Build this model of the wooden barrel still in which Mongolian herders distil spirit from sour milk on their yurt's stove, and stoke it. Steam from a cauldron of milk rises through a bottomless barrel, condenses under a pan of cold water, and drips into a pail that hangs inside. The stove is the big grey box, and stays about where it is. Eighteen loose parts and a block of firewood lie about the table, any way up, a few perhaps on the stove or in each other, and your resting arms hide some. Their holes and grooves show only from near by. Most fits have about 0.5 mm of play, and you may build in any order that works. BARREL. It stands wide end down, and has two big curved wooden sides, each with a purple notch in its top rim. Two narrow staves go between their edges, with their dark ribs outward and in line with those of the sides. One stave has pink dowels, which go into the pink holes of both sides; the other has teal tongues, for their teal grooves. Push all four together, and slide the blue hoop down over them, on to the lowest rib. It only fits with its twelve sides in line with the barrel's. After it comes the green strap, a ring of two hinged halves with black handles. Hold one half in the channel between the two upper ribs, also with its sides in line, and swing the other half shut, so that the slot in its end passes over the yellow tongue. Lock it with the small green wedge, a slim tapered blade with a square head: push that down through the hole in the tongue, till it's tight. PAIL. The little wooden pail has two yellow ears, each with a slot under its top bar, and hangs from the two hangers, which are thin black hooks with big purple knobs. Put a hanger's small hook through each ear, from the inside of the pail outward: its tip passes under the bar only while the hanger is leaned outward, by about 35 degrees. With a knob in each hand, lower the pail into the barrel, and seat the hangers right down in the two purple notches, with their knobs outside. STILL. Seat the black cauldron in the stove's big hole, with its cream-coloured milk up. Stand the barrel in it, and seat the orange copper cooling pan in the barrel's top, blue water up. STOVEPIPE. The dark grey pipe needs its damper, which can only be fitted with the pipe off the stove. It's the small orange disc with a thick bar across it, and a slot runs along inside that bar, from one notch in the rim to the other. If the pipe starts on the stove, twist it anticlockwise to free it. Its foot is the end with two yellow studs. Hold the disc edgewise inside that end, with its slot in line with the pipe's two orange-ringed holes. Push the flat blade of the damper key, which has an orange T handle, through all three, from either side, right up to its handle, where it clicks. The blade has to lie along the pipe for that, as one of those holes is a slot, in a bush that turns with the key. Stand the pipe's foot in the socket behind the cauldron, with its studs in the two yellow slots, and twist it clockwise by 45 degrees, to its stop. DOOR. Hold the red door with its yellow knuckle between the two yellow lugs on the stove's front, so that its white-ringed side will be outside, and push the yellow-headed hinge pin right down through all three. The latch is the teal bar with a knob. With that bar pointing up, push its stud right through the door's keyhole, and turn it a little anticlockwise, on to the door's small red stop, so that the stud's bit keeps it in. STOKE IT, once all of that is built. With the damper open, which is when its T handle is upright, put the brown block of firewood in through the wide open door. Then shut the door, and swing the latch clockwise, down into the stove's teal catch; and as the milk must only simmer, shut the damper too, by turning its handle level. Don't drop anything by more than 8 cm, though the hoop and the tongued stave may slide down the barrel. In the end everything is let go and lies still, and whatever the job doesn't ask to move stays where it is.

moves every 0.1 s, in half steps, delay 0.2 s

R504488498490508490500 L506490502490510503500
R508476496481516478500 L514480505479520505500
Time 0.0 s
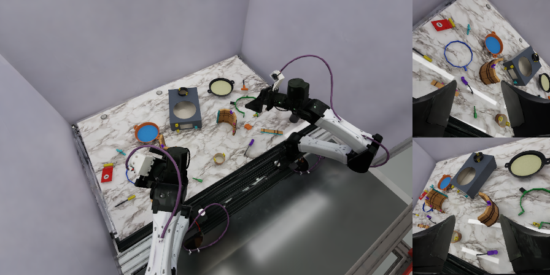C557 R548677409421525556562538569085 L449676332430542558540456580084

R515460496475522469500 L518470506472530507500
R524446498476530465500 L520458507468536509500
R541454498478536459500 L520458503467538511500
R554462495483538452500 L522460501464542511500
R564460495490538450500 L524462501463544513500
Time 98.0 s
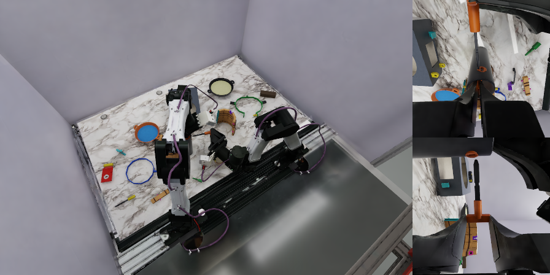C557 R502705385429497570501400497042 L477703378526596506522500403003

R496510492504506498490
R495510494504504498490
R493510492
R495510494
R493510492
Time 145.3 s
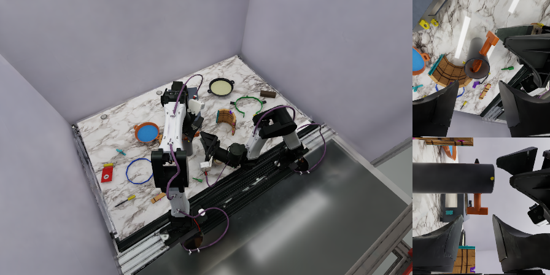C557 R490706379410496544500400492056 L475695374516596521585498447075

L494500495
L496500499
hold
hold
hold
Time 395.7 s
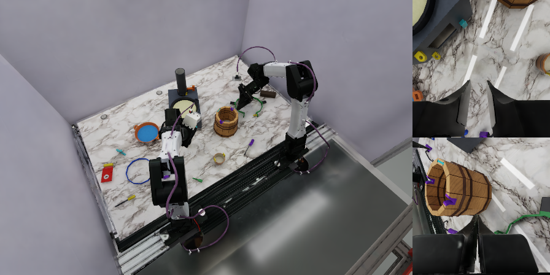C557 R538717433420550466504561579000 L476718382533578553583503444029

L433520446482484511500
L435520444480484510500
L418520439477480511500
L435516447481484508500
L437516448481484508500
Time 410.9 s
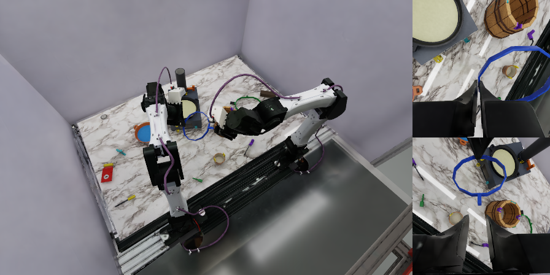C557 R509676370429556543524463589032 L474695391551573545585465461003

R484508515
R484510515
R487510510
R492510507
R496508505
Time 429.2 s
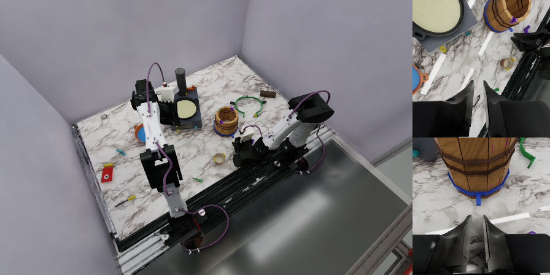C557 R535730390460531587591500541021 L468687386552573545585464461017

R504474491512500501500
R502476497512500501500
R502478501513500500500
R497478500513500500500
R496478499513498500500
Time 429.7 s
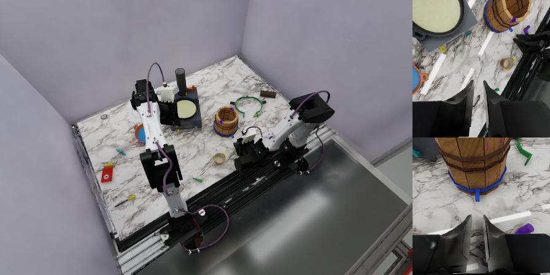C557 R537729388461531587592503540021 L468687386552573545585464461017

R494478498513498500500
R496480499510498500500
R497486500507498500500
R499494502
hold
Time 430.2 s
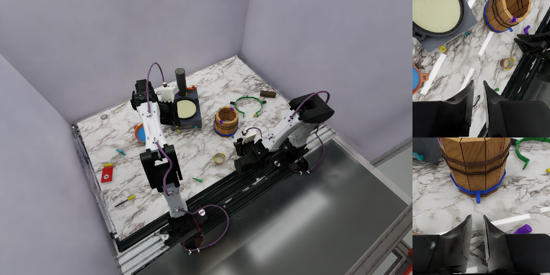C557 R536727387461528588591501540021 L468687386552573545585464461017

hold
hold
hold
R502454507499502492519
R502408514495504486519
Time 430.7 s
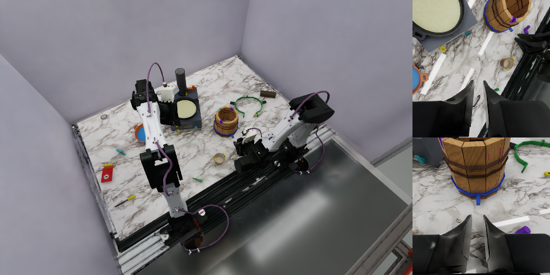C557 R536726388461526588591500541021 L468687386552573545585464461017

R501364523493506480514
R507348530489508472500
R523380547485506449500
R532412554482502434500
R534448558475498427500
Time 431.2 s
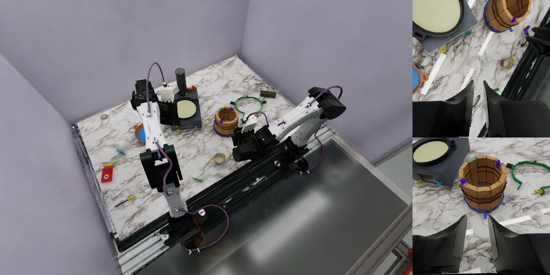C557 R532704390463527589592502538040 L468687386552573545585464461017

R531464555469496427500
R525478551464492431500
R519488549462488434500
R514504545458486436500
R512512544456484438500
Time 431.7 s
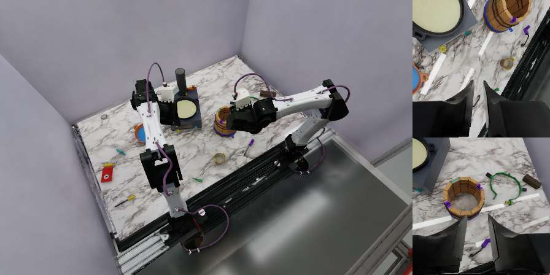C557 R535689403479546586590475535040 L468687386552573545585464461017

R509514544455482444500
R508514543452482447500
R507516545449480455500
R505518546445476459500
R506520549442472464500
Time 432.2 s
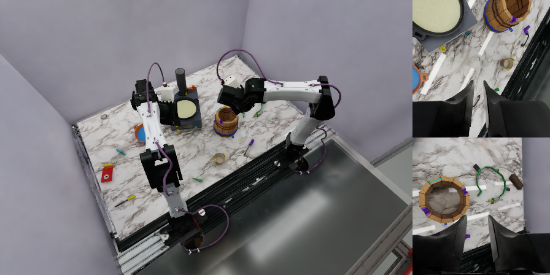C557 R537687415496566575577454544040 L468687386552573545585464461017

R503518550440470470500
R499516552440466480500
R496518552440462488500
R497522555441458496500
R493522557440454503500
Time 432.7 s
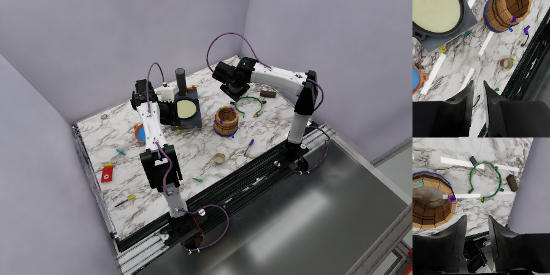C557 R538688429505584555562454564040 L468687386552573545585464461017

R490534557443450510500
R486542559446448515500
R486536532458460516500
R481544528463462520500
R478552526467464525500
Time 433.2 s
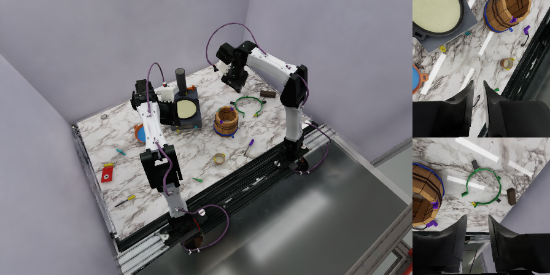C557 R539691443499595533547472584040 L468687386552573545585464461017

R475554534470466527500
R477570538476472529500
R474580538481478528500
R469584529486480529500
R468574519487484528500
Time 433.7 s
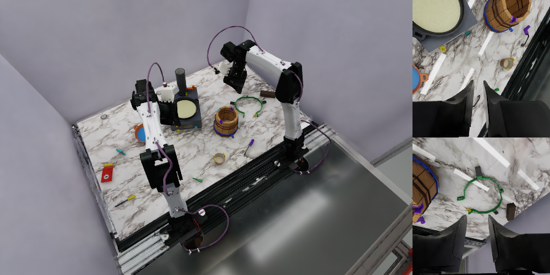C557 R541702451491599515531489595040 L468687386552573545585464461017

R471572516489486524500
R472562514491490523500
R473558513492494521500
R476554509492496521500
R480548507490496520500
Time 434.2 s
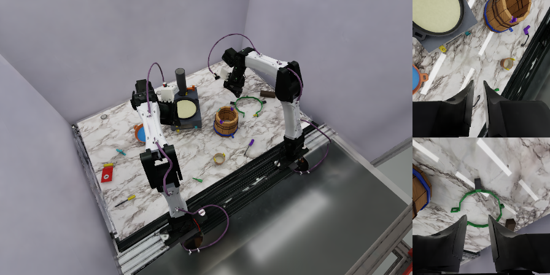C557 R540713454485598510523493597040 L468687386552573545585464461017

R482540504490498520500
R482534504491498518500
R484534501490498517500
R483534500490498517500
R484536501490498517500
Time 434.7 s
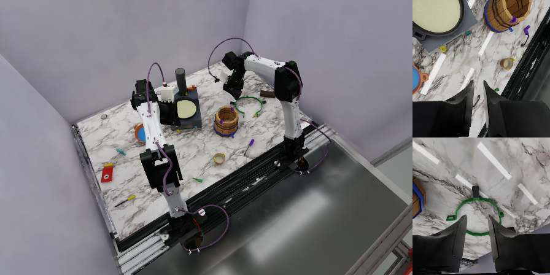C557 R539720456482598510521494598040 L468687386552573545585464461017

R486532499488500516500
R487526498489500514500
R485520496489500514500
R486516495491500516500
R488514493489500514500
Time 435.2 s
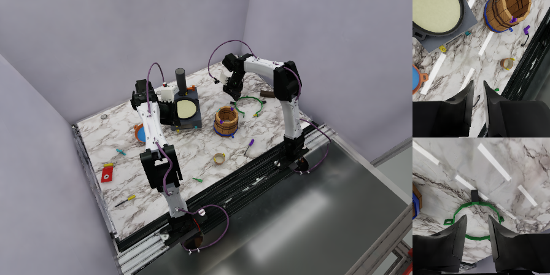C557 R539723457481598510520494598040 L468687386552573545585464461017

R488514493489502514500
R488510493490502513500
R488508493492500511500
R489506492494500508500
R490504493495500506500
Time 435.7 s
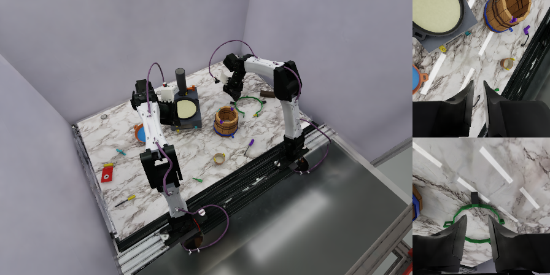C557 R538724457477597508521497598040 L468687386552573545585464461017

R496502495
hold
hold
R502496501
R502496501
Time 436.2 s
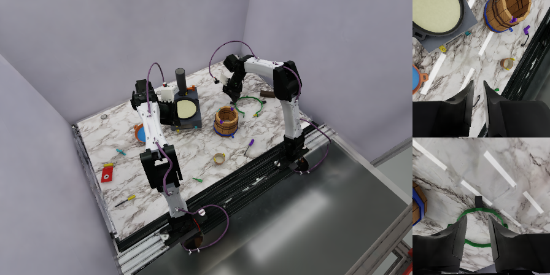C557 R537725456474596505520500598040 L468687386552573545585464461017

R502496501
R502496501
R502496501
R502496501
R502496501
R499508502
R496518502
R493528502
R492538501
R492532501
R492534501
R489530502
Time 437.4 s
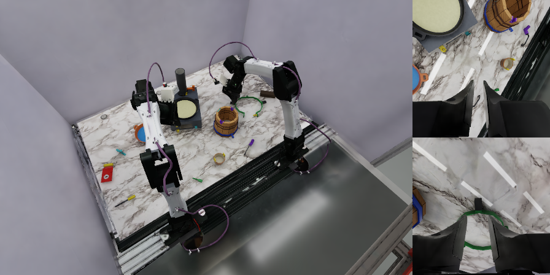C557 R536727456473596506521500598040 L468687386552573545585464461017

R489530502
R490532500
R493530500
R492528497
R491528498
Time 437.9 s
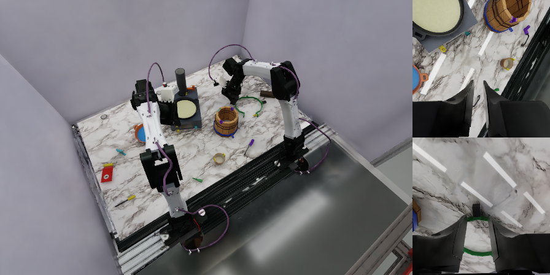C557 R536731457473596506522500598040 L468687386552573545585464461017

R491526498
R492522497
R494518495
R495514494
R495514494
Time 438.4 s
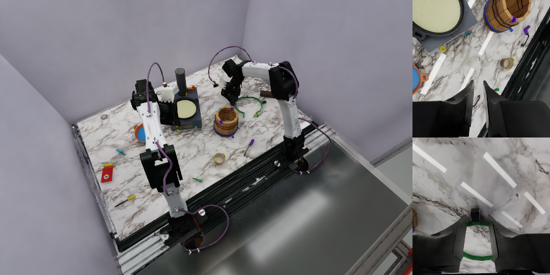C557 R535734458473596506522500598040 L468687386552573545585464461017

R495514494
R495512494
R496508495
R498504496
hold
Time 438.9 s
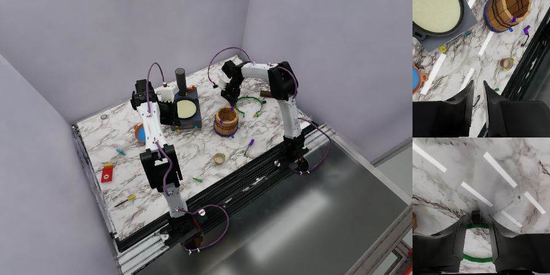C557 R535735457474596506522500598040 L468687386552573545585464461017

hold
R499500502
R500502500
R500502500500500500467
R500502500498500499467
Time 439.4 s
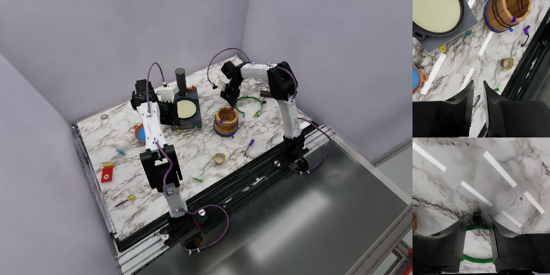C557 R535736457474596506521500598040 L468687386552573545585464461017

R500500500498500499476
R500500500500500500493
R500500500500500500493
R500500500500500500493
hold
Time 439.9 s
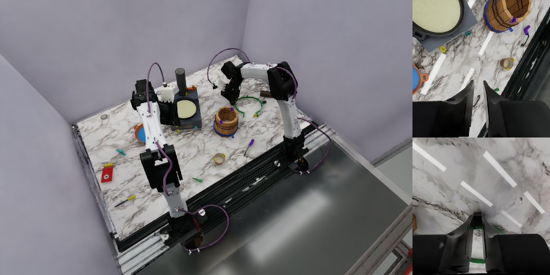C557 R535736457474596506521500598015 L468687386552573545585464461017

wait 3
R500476500 L528504496497498510521
R500450500 L558506493493496520521
R500430500498502499490 L576506492491494528515
R499402502500504500490 L586492494497490530500
R498388499500508500490 L576488499506482532500
R504382491498510499490 L566492499508476533500
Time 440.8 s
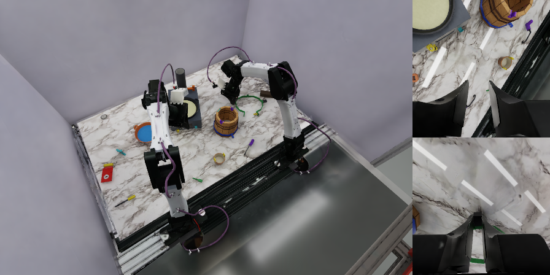C557 R535732457475597505522501598015 L477690384547579539586468461037

R508398486497508498490 L545492503508478526500
R510396483497514498490 L547492510513476522500
R513392480495520496490 L552494511519472522500
R513382480495524496490 L567494507522470524500
R512406481497518498490 L554484511521478518500
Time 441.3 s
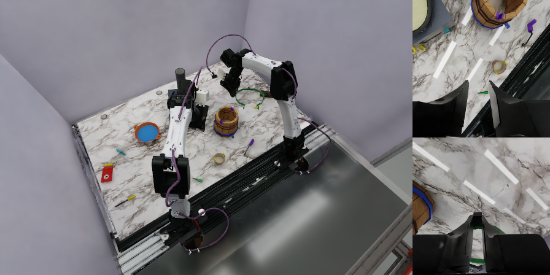C557 R533719458475597505526501597015 L492690382534585540591481464037

R516430475494524495490 L551478518528474513500
R521450468489528492490 L548482519533470509500
R517444470490534490490 L562486514536468509500
R512442477493538492490 L583482512541470505500
R515452474493542492490 L583476519546466499500
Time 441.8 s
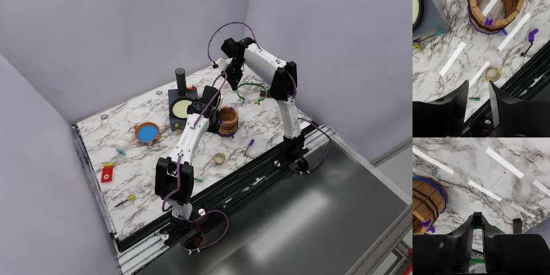C557 R534703456477597507540503592015 L506694379518585549596495473037

R519464472492540491490 L567474524545464496500
R519468472492546491490 L537470527538470496500
R515466474493550492490 L512464531529476494500
R513470472495556494490 L496464529524480495500
R514472471496558492490 L491468523518486496500
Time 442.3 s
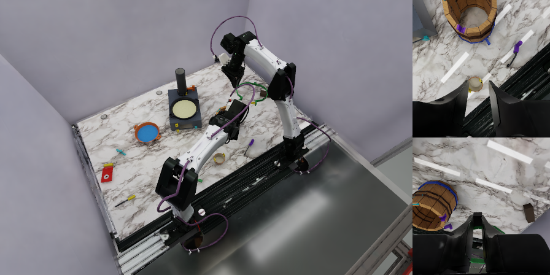C557 R534697453482598509560504580015 L522695378512577563598501481037

R516478472496560492490 L491472518515488496500
R516478472498562493490 L494474515514492498500
R517478473499562494490 L493476512511492498500
R519478472500562493490 L496484509508496499500
R520476470502562494490 L496492505
